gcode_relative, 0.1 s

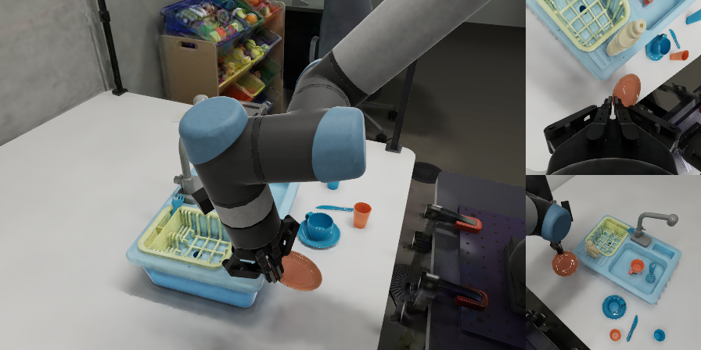R 423 168 167, -18 -20 -96, -53 -80 27, 5. Camera 282 541 642, 31 -75 -59, -92 -39 0

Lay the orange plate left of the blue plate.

G91 G1 X-2.0 Y-1.1 Z-0.5 A0.0 B0.0 C0.0 S0.1
